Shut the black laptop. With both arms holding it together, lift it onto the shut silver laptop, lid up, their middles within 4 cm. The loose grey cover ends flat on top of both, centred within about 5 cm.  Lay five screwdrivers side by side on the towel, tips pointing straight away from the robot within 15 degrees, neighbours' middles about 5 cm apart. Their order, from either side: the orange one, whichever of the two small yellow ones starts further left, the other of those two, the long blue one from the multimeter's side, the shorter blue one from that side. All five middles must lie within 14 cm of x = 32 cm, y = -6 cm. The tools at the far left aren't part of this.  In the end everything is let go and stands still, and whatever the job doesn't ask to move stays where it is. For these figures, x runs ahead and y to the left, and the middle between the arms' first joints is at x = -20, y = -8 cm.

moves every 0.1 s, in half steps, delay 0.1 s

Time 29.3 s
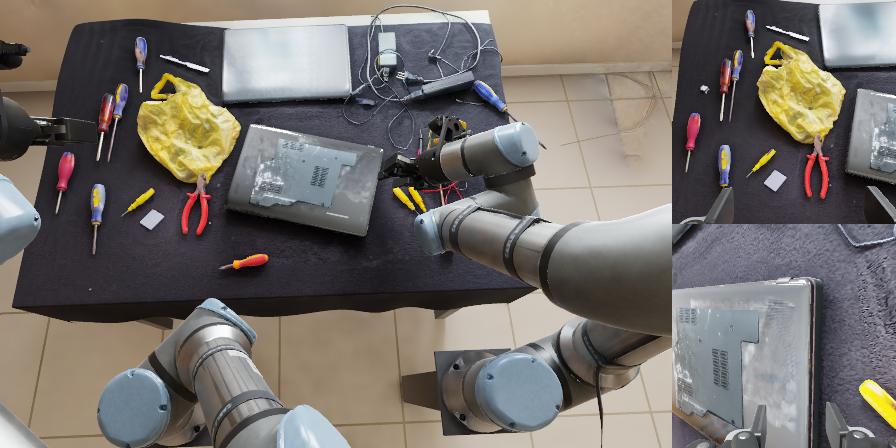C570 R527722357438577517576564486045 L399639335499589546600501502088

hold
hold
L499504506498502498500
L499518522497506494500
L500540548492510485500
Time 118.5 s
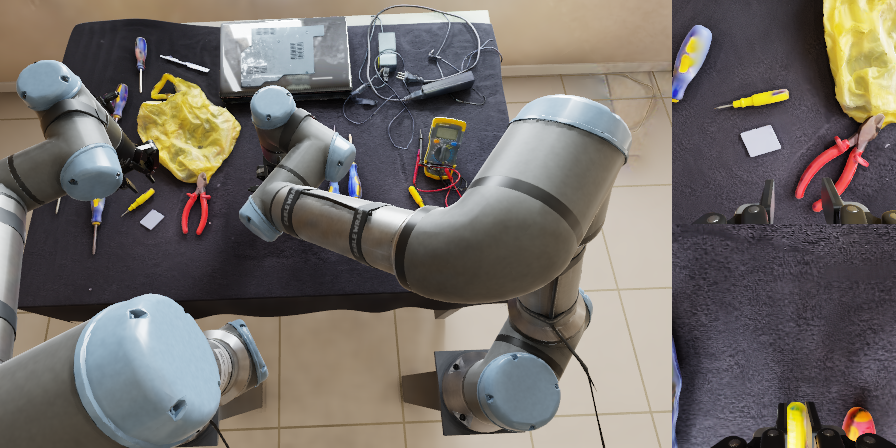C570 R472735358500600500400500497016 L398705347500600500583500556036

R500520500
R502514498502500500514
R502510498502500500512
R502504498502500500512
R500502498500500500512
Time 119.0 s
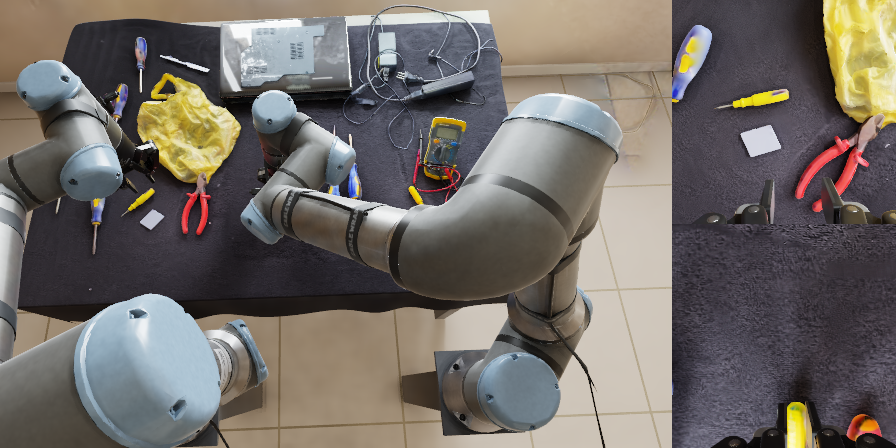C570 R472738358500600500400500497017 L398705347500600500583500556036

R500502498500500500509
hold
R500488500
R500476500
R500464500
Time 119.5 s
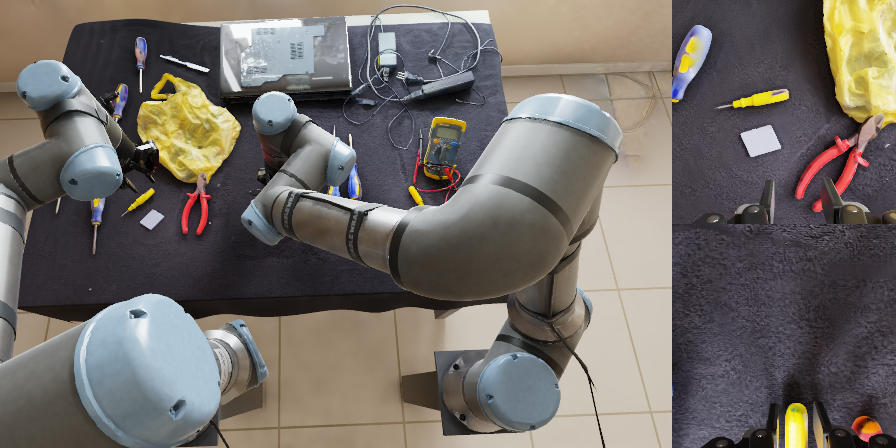C570 R472738358500600500400500497028 L398705347500600500583500556036

R498456502
R498450502
R498448502
R498446502
R498448502
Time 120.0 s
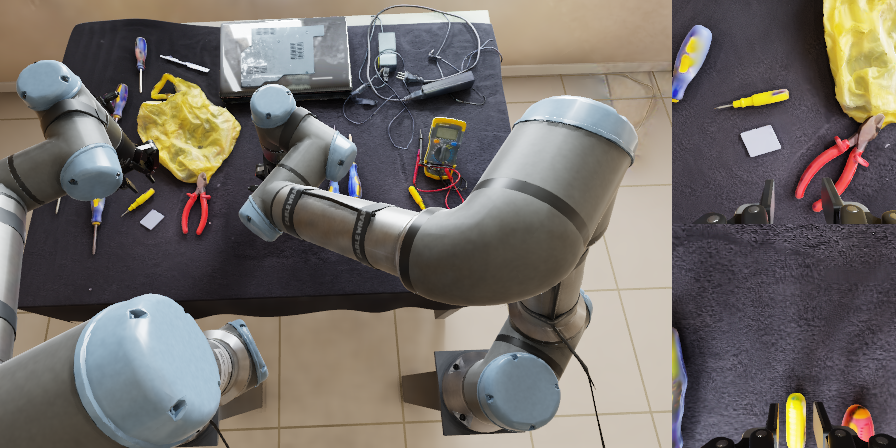C570 R472733358500600500400500497028 L398705347500600500583500556036

R498460502
R498472502
R498482502
R498488502
R498492502
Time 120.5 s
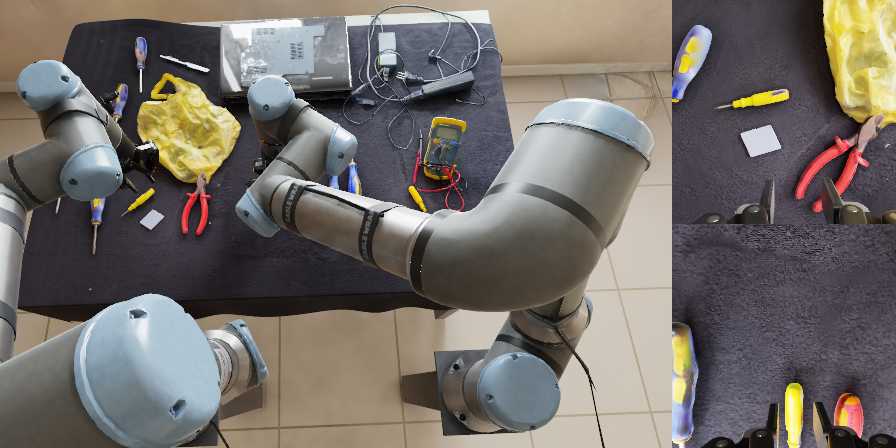C570 R472728358500600500400500497028 L398705347500600500583500556036

R500496500
hold
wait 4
R512502501
R541498507500494498500
R585494514500486498500
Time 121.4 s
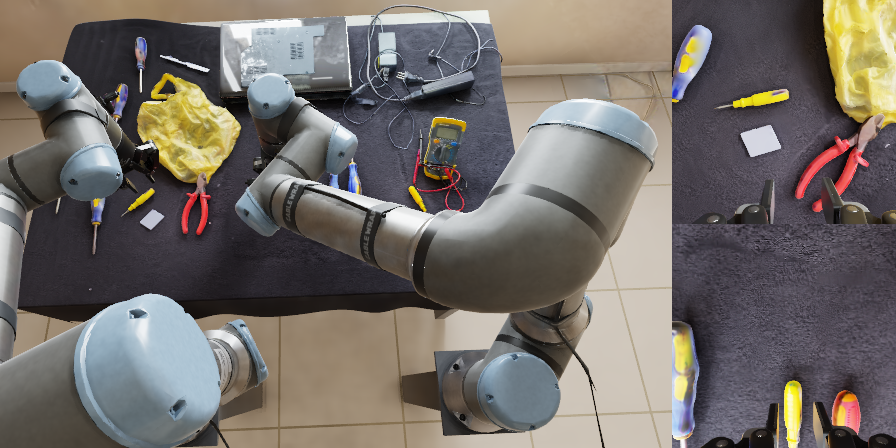C570 R472727358500600500400500497028 L398705347500600500583500556036

R639488521500478500500
R689484521500470500500
R730484516500464500500
R758486501500460500500
R706490497500468500500
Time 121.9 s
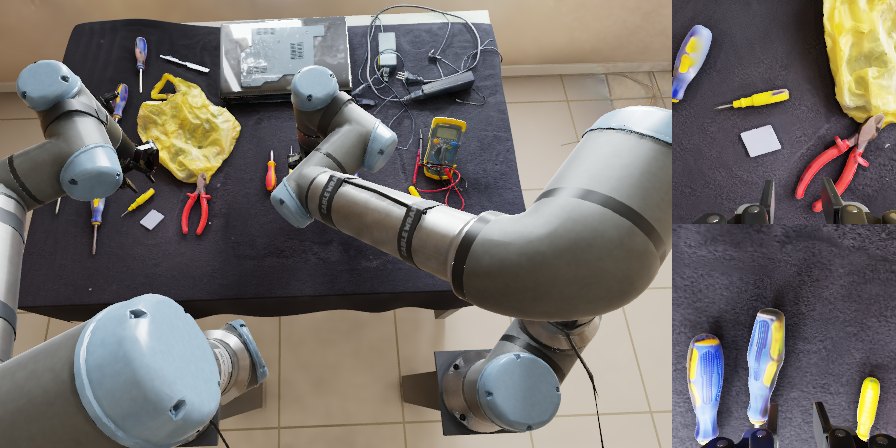C570 R493725361500600500401500485028 L398705347500600500583500556036

R712494481500466500500
R711498469500464500500
R717500456500464500500
R708502447500464500500
R680504445500468500500
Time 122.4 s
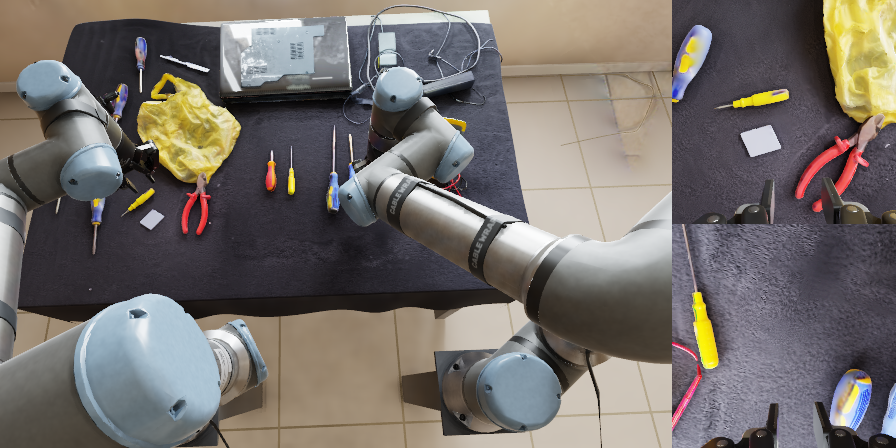C570 R527724358500600500406500467028 L398705347500600500583500556036

R636504454500476500500
R588504468500484500500
R551502482500490500500
R525502491
R513500495
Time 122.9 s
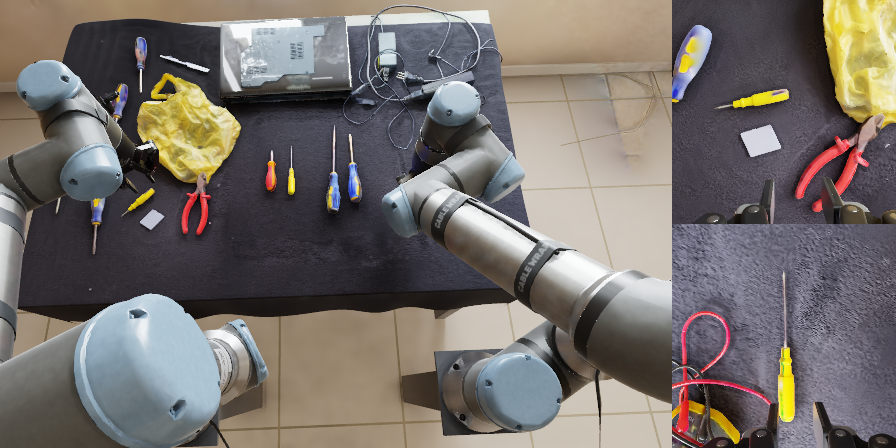C570 R546725352500600500410500456028 L398705347500600500583500556036

R506500499
hold
hold
hold
hold
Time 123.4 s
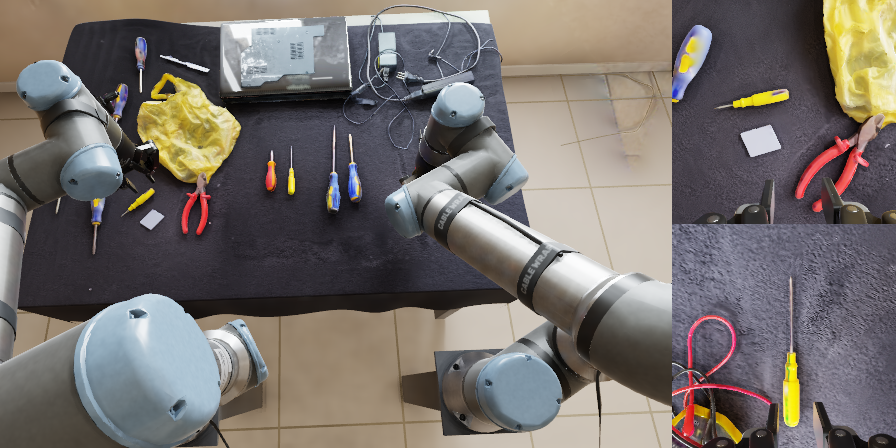C570 R547725351500600500411500455028 L398705347500600500583500556036

hold
R500512498500500500494
R502524496500502500494
R504534497500502500494
R507538495
R504542497
R504546497
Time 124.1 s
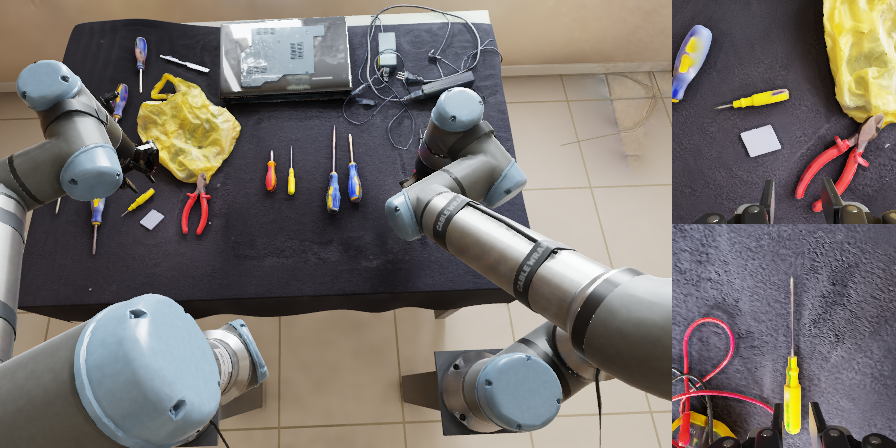C570 R547728351500600500410500456022 L398705347500600500583500556036

R502548498
R502546498
R500544498
R500542498
R500534500
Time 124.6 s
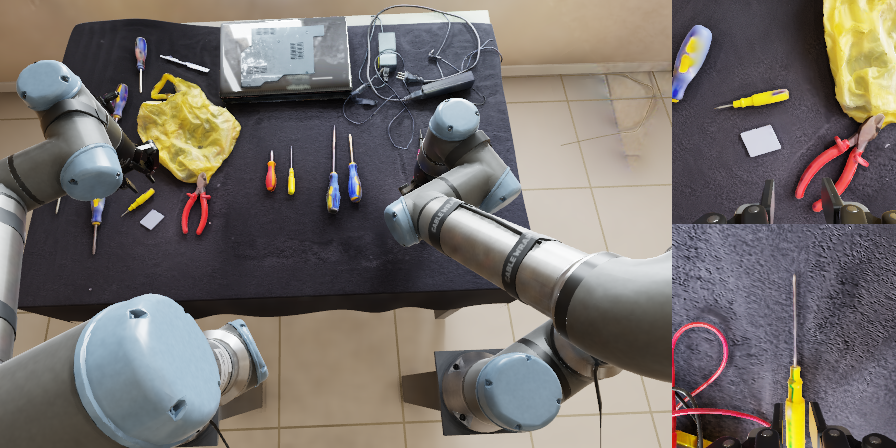C570 R548734351500600500410500456022 L398705347500600500583500556036

R500528500
R500518500500500500478
R500512500500500500478
R500508498500500500478
R500504498
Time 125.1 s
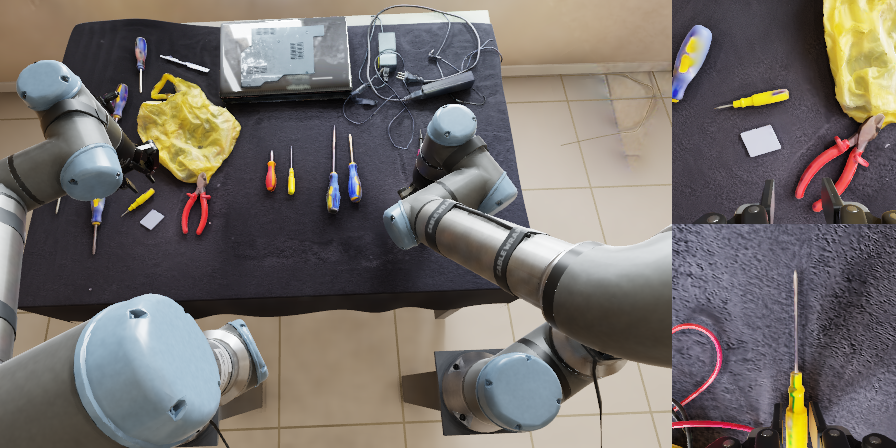C570 R548738351500600500410500456018 L398705347500600500583500556036

R500504498500500500485
R500504498500500500485
R500500498500500500485
R500498498
R500486498
R500474498
R500462500
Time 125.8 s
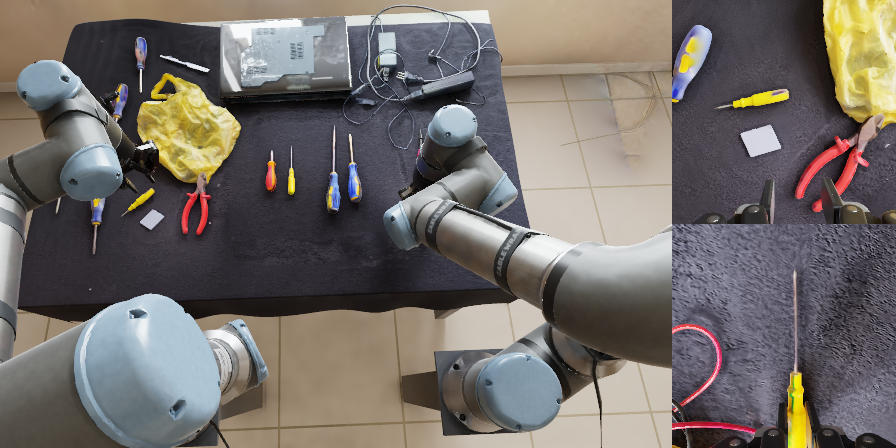C570 R548738351500600500410500456015 L398705347500600500583500556036

R500454502
R500452502
R500454500
R500454500
R500452500
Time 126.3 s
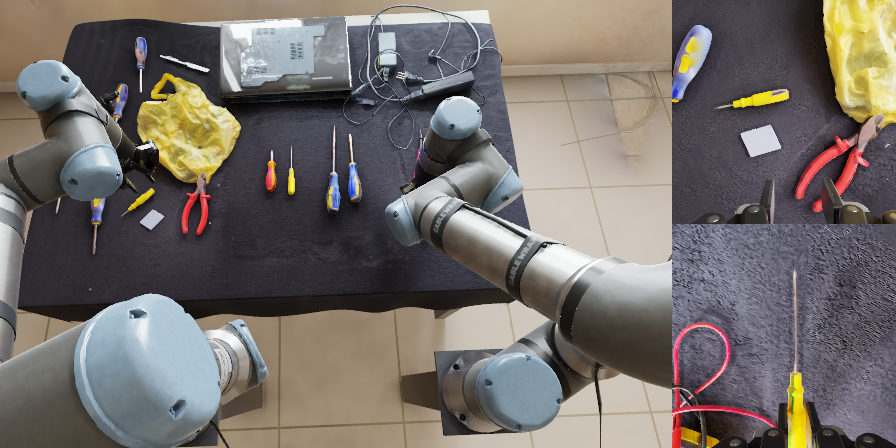C570 R548731351500600500410500456015 L398705347500600500583500556036

R498450502
R498452502
R498464502500452500490
R500476502500404500490
R500486500500360500490
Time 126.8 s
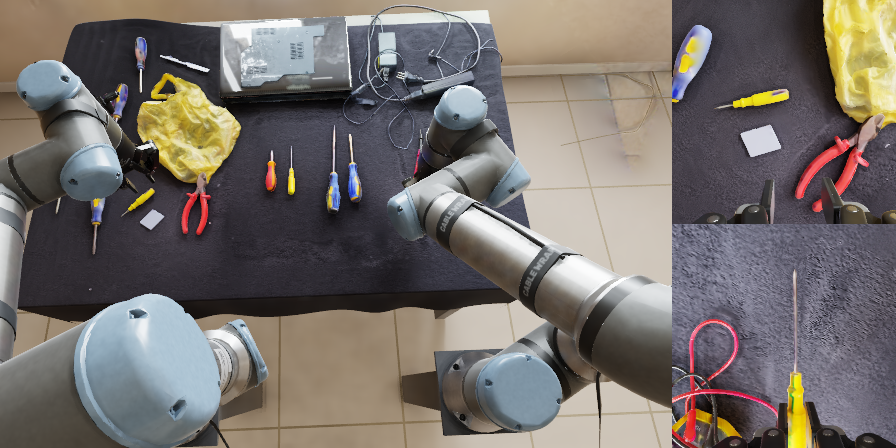C570 R548725351500600500413500451015 L398705347500600500583500556036

R500492500500330500490
R500496500500316500490
R498496502500308500490
R498498502500348500490
R498498502500388500490
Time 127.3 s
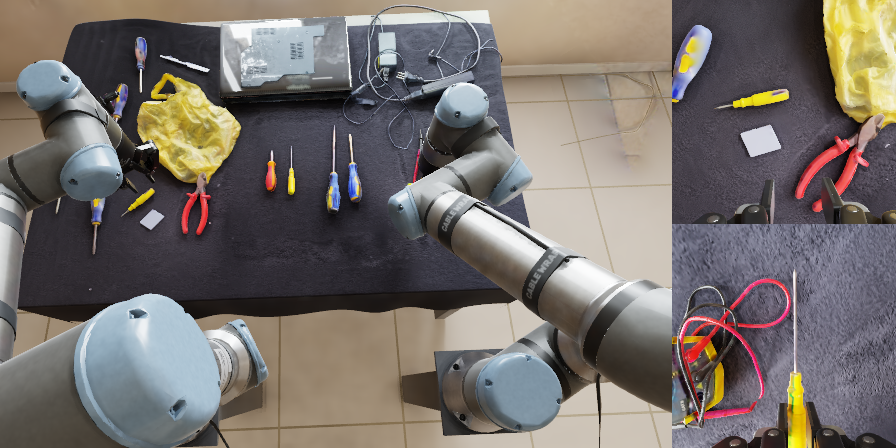C570 R548724351500600500473500404015 L398705347500600500583500556036

R498498502500428500490
R498498500500460500490
R498500500500480500490
R494500503500488500490
R483498508500484500490
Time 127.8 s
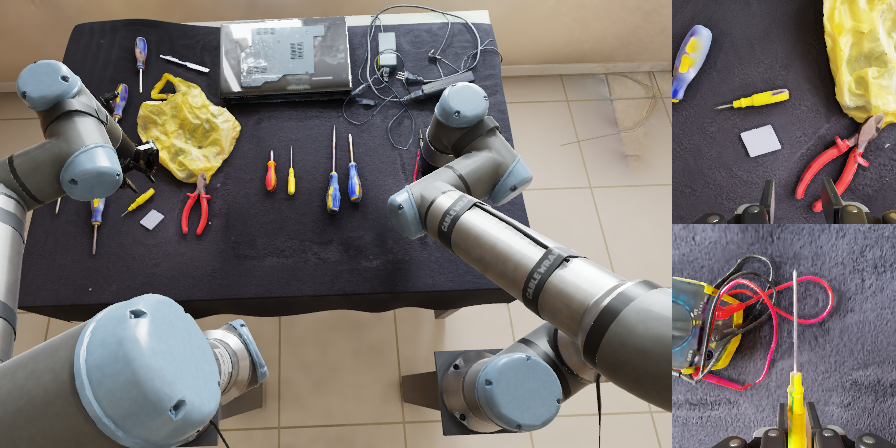C570 R548724351500600500512500401015 L398705347500600500583500556036

R466498518500474500490
R444498528500458500490
R421498537500444500490
R398498544500428500490
R375498547500416500490
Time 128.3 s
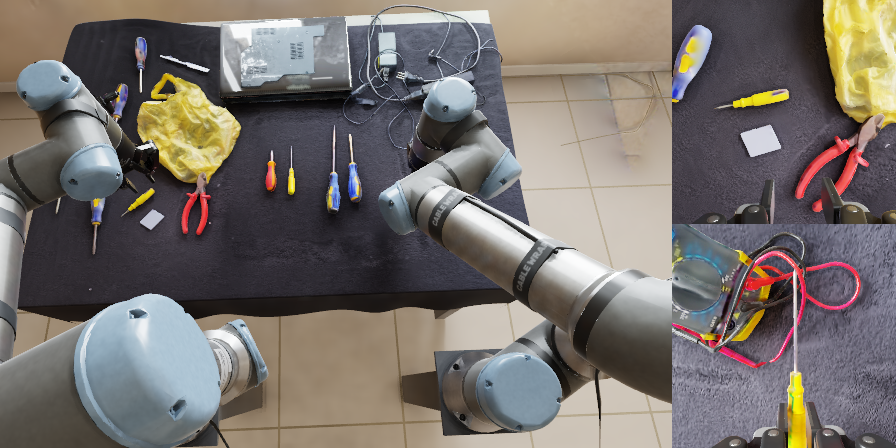C570 R542723354500600500529500404015 L398705347500600500583500556036

R357500549500404500490
R343504550500396500490
R331506544500390500490
R326510539500388500490
R325512533500390500490
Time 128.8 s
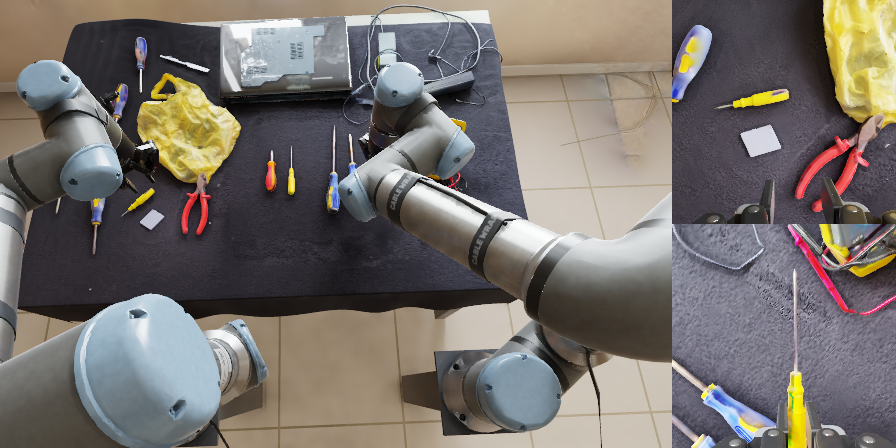C570 R521723361500600500571500430015 L398705347500600500583500556036

R328514526500392500490
R335516518500398500490
R348518510500408500490
R367516504500420500490
R391516501500436500490
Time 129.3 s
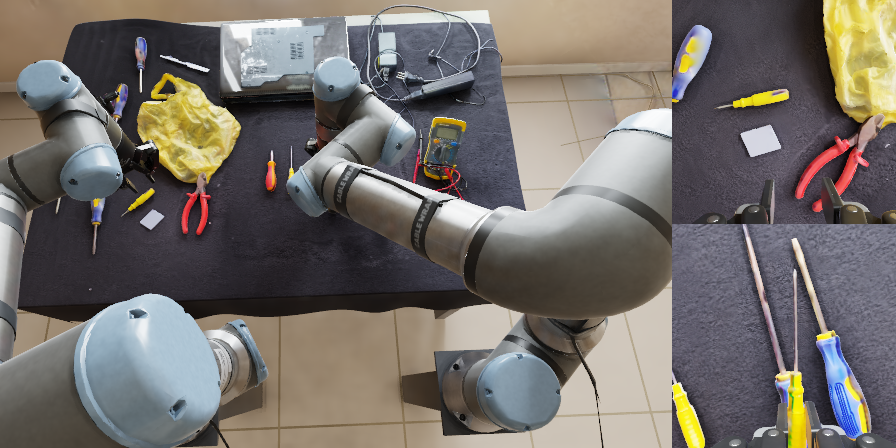C570 R494725365500600500598500482015 L398705347500600500583500556036

R419512500500452500490
R448508500500470500490
R470506498500484500490
R484504498500492500490
R492502499
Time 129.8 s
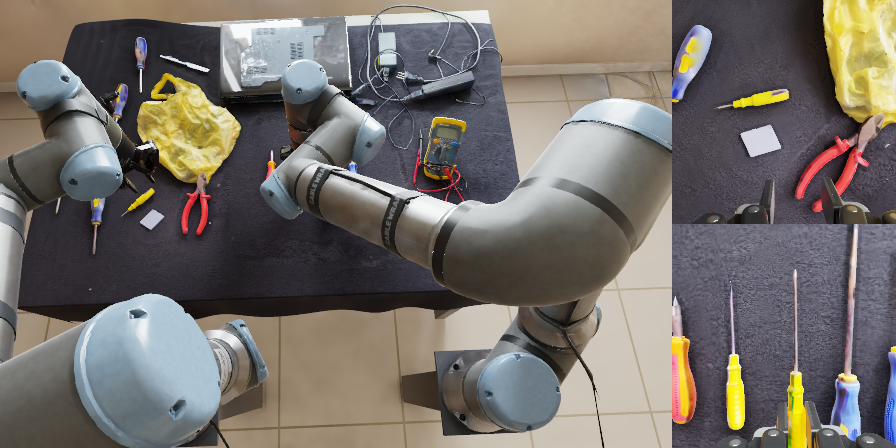C570 R485726365500600500600500502015 L398705347500600500583500556036

R496502500
hold
R498514500
R498526500
R500536500
R500544498
